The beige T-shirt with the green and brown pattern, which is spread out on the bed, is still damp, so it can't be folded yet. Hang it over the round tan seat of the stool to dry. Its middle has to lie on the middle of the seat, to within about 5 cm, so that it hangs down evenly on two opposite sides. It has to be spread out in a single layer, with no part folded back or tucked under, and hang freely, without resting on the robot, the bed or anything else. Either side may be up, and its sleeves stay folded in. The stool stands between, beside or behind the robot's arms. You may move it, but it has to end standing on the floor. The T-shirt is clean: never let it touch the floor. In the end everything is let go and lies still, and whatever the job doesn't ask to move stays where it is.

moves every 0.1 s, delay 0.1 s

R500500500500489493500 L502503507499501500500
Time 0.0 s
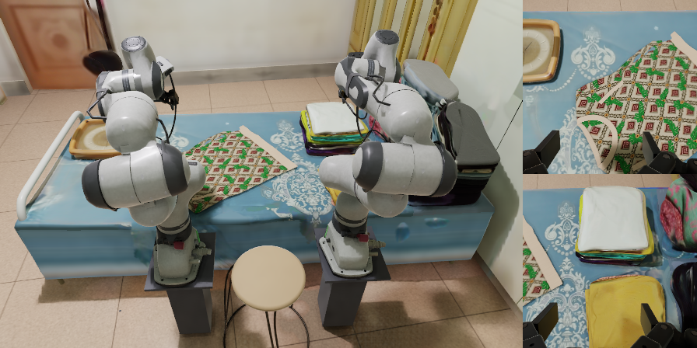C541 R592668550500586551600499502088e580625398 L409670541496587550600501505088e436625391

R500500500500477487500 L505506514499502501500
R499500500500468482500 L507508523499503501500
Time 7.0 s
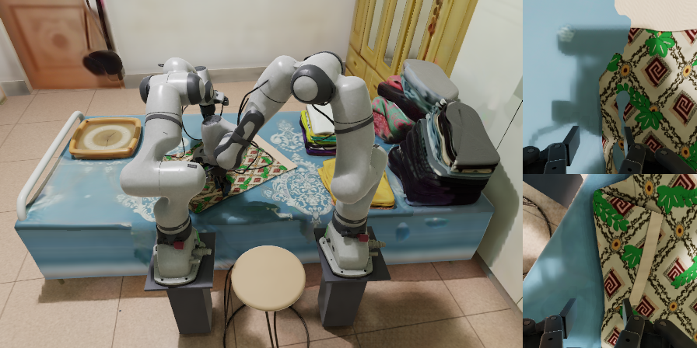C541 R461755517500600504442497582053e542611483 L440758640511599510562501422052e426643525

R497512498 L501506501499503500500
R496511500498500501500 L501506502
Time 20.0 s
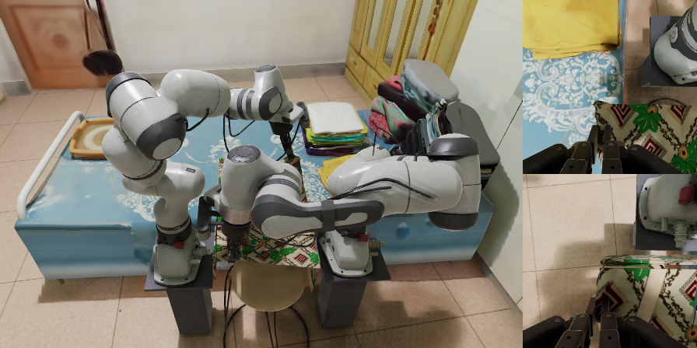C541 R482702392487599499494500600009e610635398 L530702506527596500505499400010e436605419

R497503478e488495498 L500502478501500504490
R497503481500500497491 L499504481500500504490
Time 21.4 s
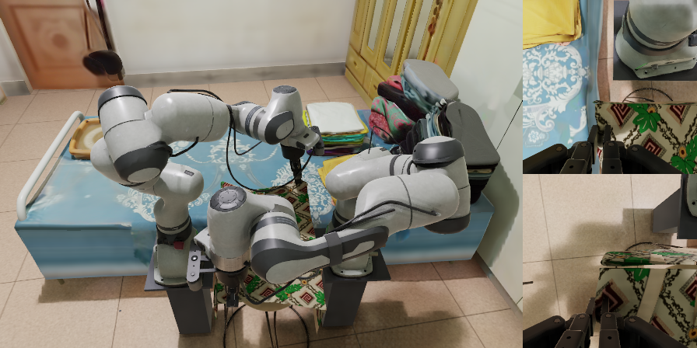C541 R484708366496600500495499600009e603635395 L535707479518598500504499400010e431610409

R497502496 L498503496
R496502499 L498502499
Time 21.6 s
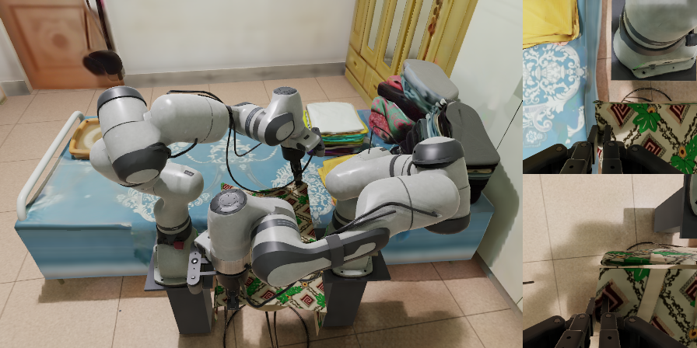C541 R484708365496600500495499600009e603635394 L535708478518598500504499400010e430610409

R496501501 L498501500
R497501500 L498501500
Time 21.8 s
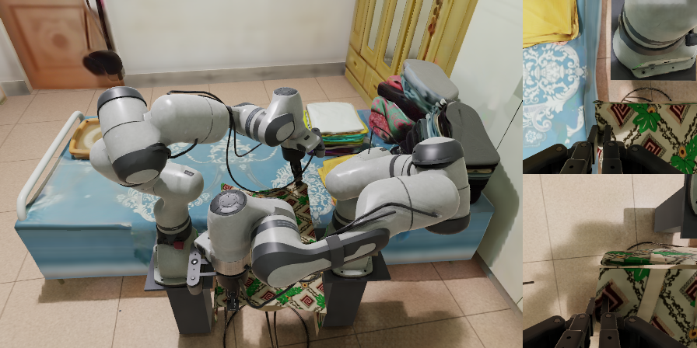C541 R484708365496600500495500600009e602635394 L535708478518598500504499400010e430610409

R497501500 L498501500
R497501500 L498501500
R497501500
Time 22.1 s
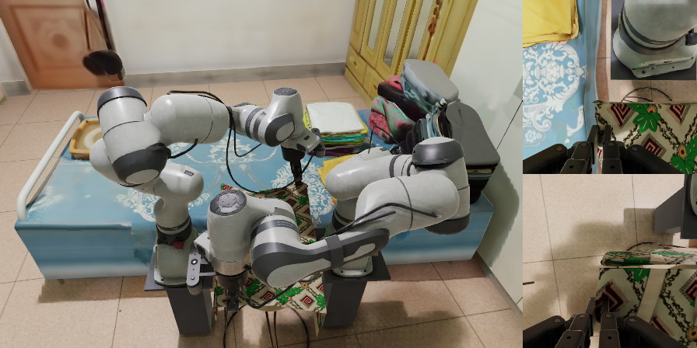C541 R484709365496600500495500600009e602635394 L534708478518598500504499400010e430610409

R499500500
hold
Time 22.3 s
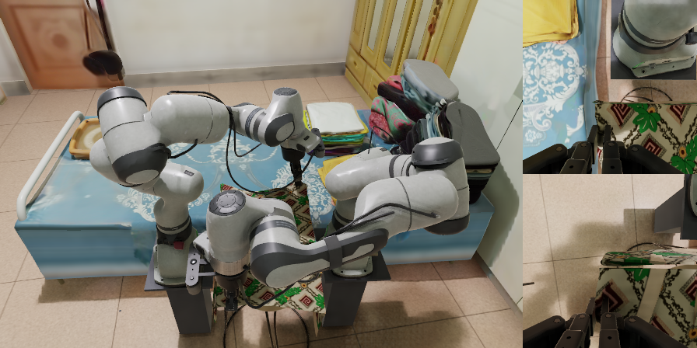C541 R484709365496600500495500600009e602635394 L534708478518598500504499400010e430610409

hold
hold
R501515498 L501515498
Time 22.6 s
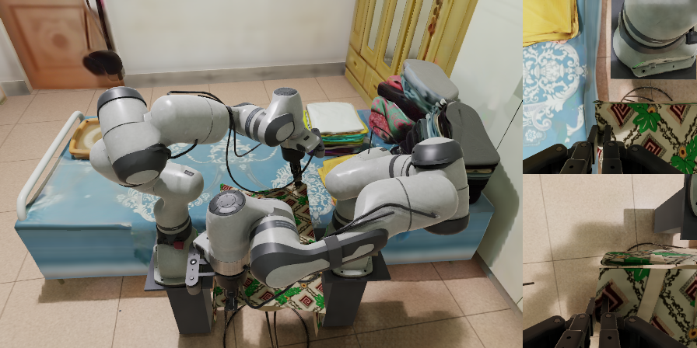C541 R484709365496600500495500600009e602635394 L534708478517598500504499400010e431610409

R503529497500500499491 L503530496500500501490
R502530498 L504530497
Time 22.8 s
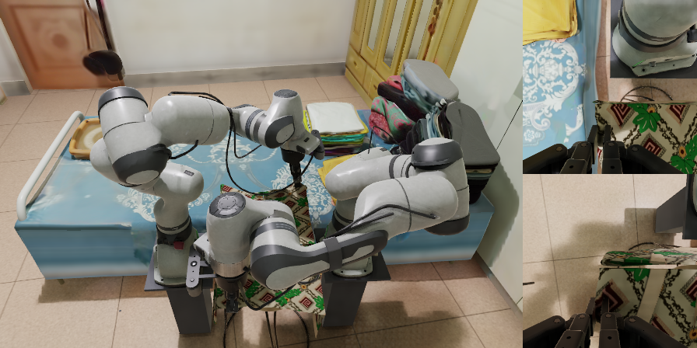C541 R484714364496600500494500600009e602636393 L534714477517599500504499400010e432610410

R500527500 L504527499
R500528499 L502529499
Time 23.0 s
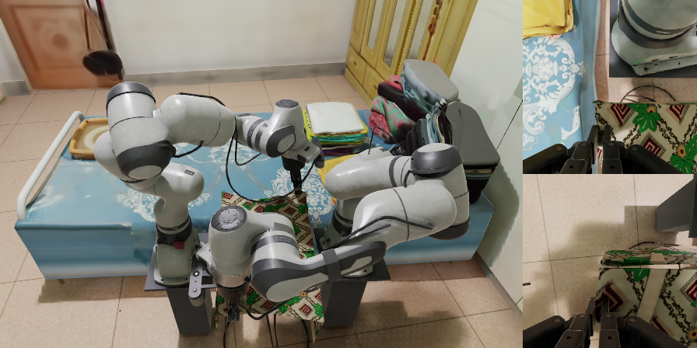C541 R484719364497600500495499600009e602638392 L535719477516599500504499400010e435608413

R500536500500501499491 L502537499500500501490
R500537501 L502536500
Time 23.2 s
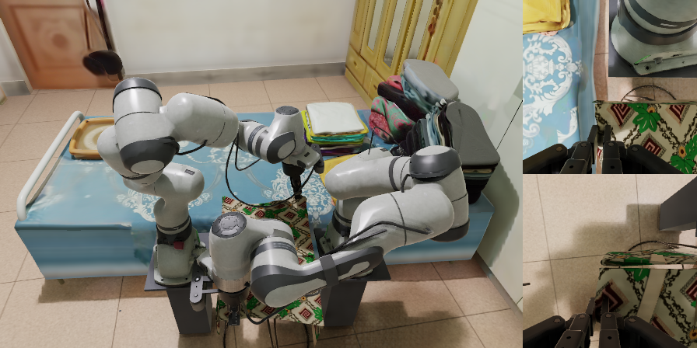C541 R485725364497600500495500600009e601639391 L535725477516599500504499400010e437607415

R500535500 L503534500
R500533500499500499491 L502535500
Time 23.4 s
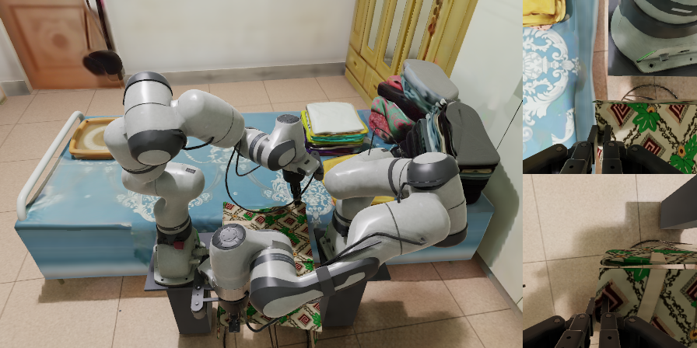C541 R485733364497600501495499600009e600642390 L535732477515599500504499400010e441605421

R500532500 L501534499
R499528500 L502529500500500501490
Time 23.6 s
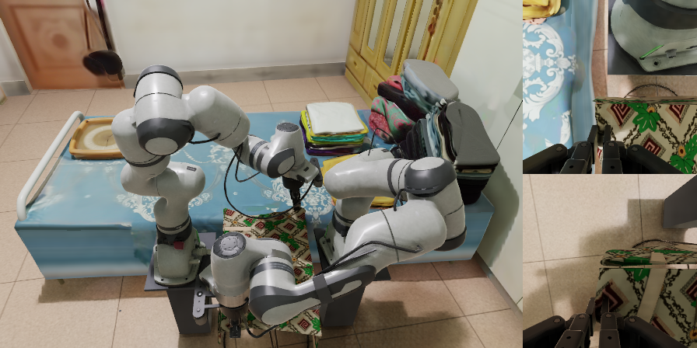C541 R485740364498600500495500600009e599644388 L535739477515599500504499400010e446604427

R500523500500500499491 L502523500
R501519500 L502518499
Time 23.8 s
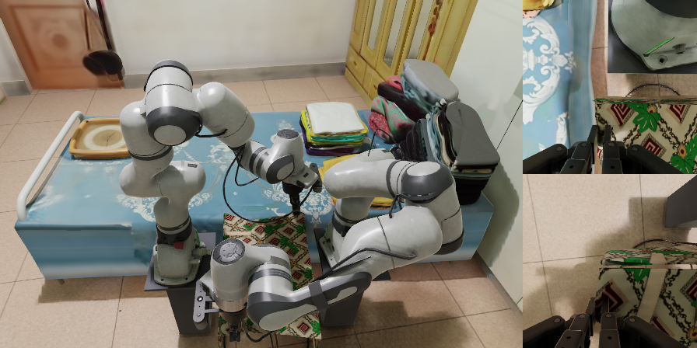C541 R484745364498600500495500600009e598646387 L535745477514599500505499400010e450603433

R500511500 L501511497
R500509500 L501510497
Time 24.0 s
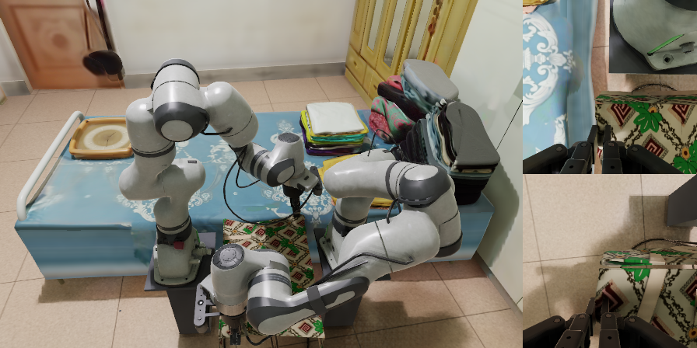C541 R484749364499600500495500600009e597647386 L535748478514599500505500400010e453604436

R502509500 L501510497
R502511501 L500510498
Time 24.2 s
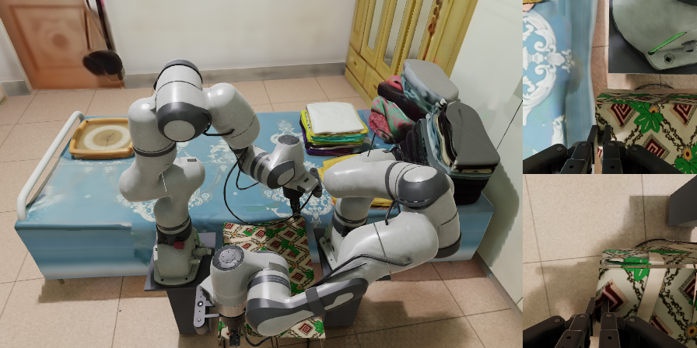C541 R484751363499600500495500600009e597648386 L535750477514599500505499400010e455604437

R501510501 L501508498
R501508501 L501507497
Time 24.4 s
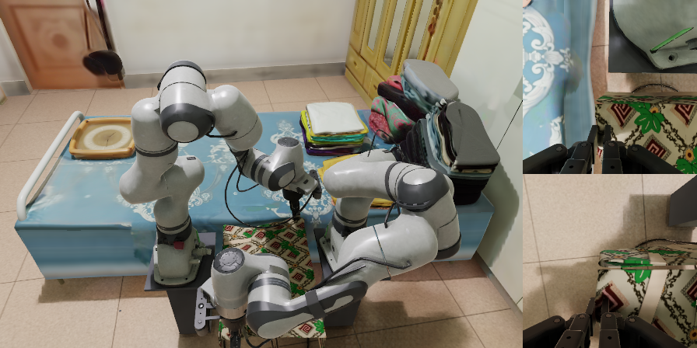C541 R484752363499600500495500600009e597649385 L535752478514599500505499400010e456605437

R501508502 L501507497
R501508502 L501507498
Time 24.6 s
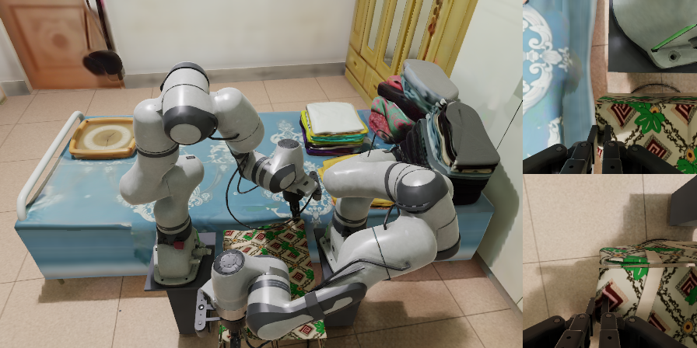C541 R484754363499600500495500600009e596649385 L535753477514599500505500400010e458606436

R501506502 L501505498
R501503502 L501502498
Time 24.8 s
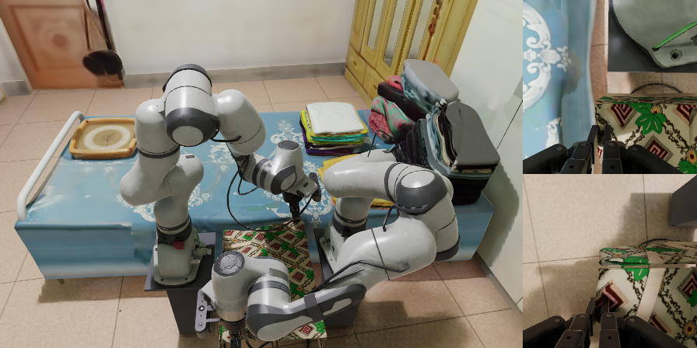C541 R484755363499600500495500600009e596650385 L535755478514599500505499400010e459606435

L501499497
L501499497
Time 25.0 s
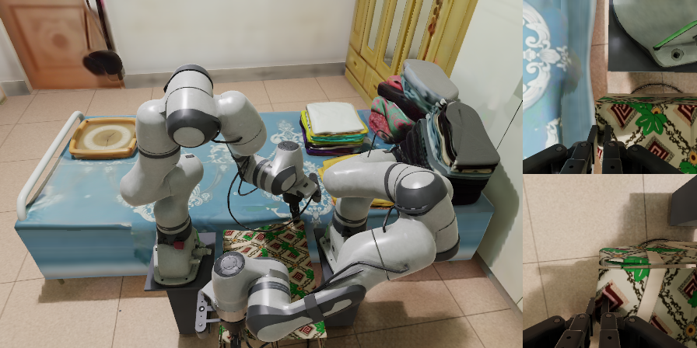C541 R485755363499600500495500600009e596650385 L535755478514599500504500400010e460607435

L501499497
L501499498
L500500498
L500500498
L500500498
L500500498
R500500501501500499533 L499500498500500501532
R500500501501500499533 L499500498500500501532
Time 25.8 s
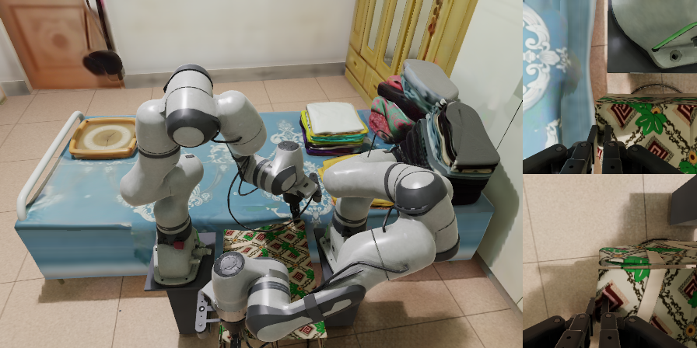C541 R485755363499600500495500600009e596650385 L535755477514599500504500400011e460606435

R500500501500500499531 L499500498500500501531
R498499497499501501523 L502498505501499499521
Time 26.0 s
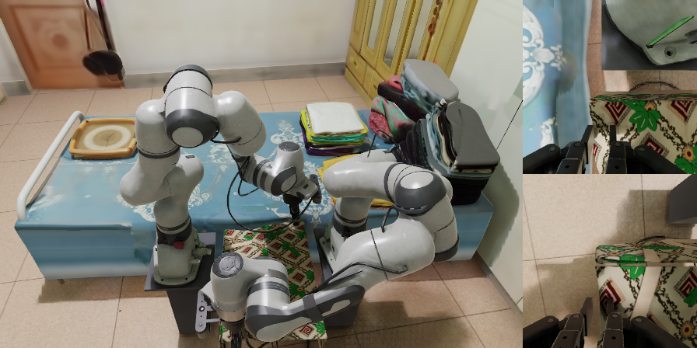C541 R485756364500600501495499600023e596650385 L535755476513599499503499400026e459606435

R499490497500500500514 L501490504500500500511
R500482497500500500505 L501483503
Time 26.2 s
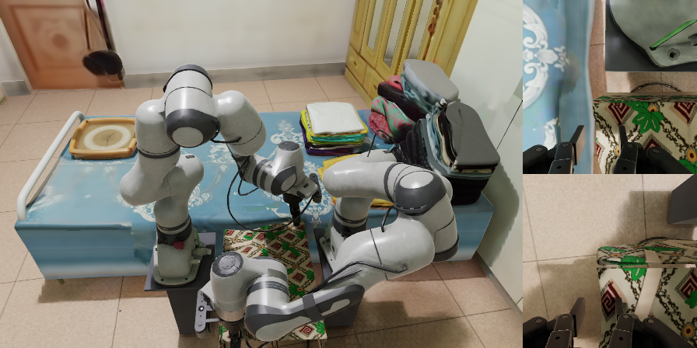C541 R484755364500600501495499600042e596649385 L535754477514599500503500400042e458606436

R501469495 L500474502
R501479497 L498480504
